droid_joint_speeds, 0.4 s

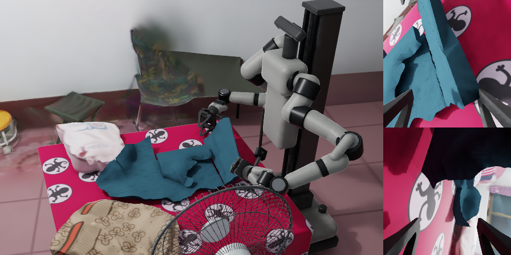R joints 50 12 42 -132 -65 -73 -14, 281 -207 56, 73 61 -31, 24 20 95, 63. L joints 52 88 42 -123 19 -54 -54, 266 185 109, -1 -85 -53, -72 37 -59, 70. Camera 928 1435 1275, -28 -78 -56, -94 34 0

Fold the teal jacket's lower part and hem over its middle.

[0.00, 0.00, 0.00, 0.00, 0.00, 0.00, 0.00, 0.30, -0.05, -0.06, -0.05, -0.01, -0.01, 0.01, -0.04, 0.23]
